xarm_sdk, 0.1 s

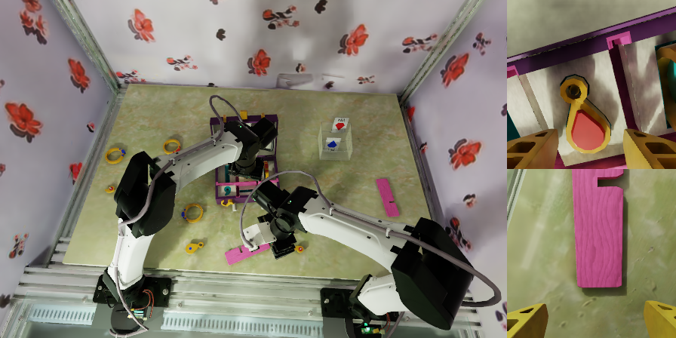R 149 -63 44, -11 21 -97, 90 44 -1, 62. L 348 18 53, 15 -2 -99, -15 -99 0, 44. Camera -21 -15 784, 47 2 -88, 6 -100 1
right.set_servo_cartesian([149.1, -62.7, 44.2, -179.5, -13.6, 115.7])
right.set_gripper_position(523)
left.set_servo_cartesian([347.8, 17.5, 52.9, -179.8, -8.8, -8.8])
left.set_gripper_position(369)

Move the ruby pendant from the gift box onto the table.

right.set_servo_cartesian([149.0, -62.8, 44.2, -179.5, -13.6, 115.7])
right.set_gripper_position(522)
left.set_servo_cartesian([348.0, 18.9, 52.9, -179.2, -8.7, -8.8])
left.set_gripper_position(196)
